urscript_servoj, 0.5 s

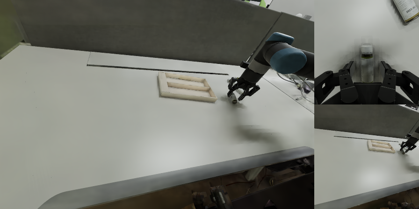R joints -212 -53 110 -148 -90 0, 554 -182 28, 0 0 -100, -52 -86 0, 50. Camera 164 428 371, 67 -31 -67, -24 -95 20
servoj([-3.6922, -0.9198, 1.9251, -2.5746, -1.5713, -0.0073])
rq_move(105)

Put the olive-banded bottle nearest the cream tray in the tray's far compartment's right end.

servoj([-3.6913, -0.9190, 1.9250, -2.5756, -1.5713, -0.0064])
rq_move(254)
